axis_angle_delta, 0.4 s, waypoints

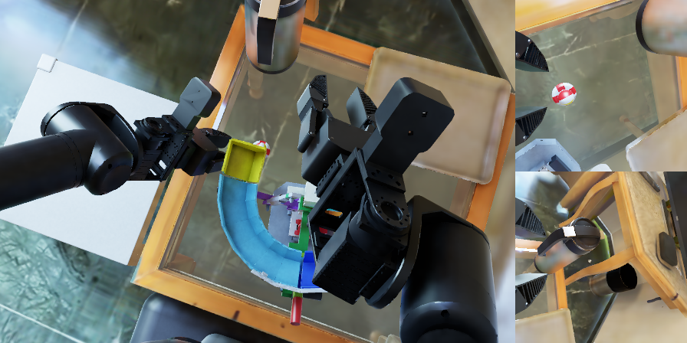R 401 -5 462, 75 24 -61, 5 -95 -32, 40. L 382 136 66, 34 -46 -82, -47 -84 28, 39. Camera 172 16 1086, 18 6 -98, 31 -95 0

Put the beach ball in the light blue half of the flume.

right position: 0.0 0.0 0.0; rotation: 0.70 0.61 -0.37 0.1; gripper: 4.0
left position: 1.9 -2.6 -0.6; rotation: -0.59 -0.28 0.75 4.4; gripper: 4.0
